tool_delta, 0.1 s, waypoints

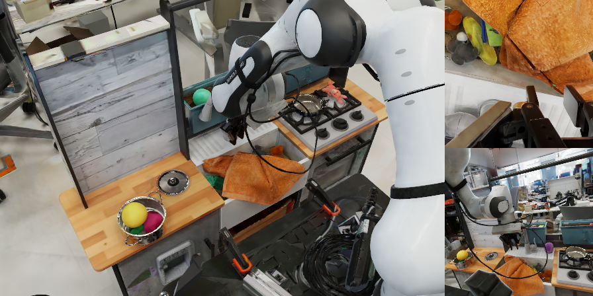R 45 894 891, -5 100 4, -68 -1 -74, 33. Camera 992, 0 72 69, 100 0 0

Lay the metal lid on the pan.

R470569501504492533501
